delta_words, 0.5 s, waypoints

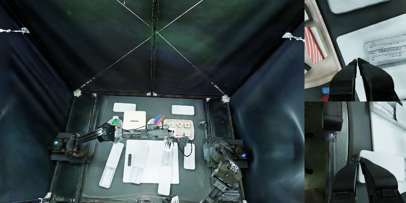R 83 1171 -81, -61 67 41, 3 -50 86, 0. L 149 1155 243, 29 95 -8, -29 1 -96, 0. Camera 1234, 2 90 43, 100 -2 0

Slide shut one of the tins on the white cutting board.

R up 1 near 7 tipleft 1 L left 4 down 15 away 5 ccw 1 tipleft 1
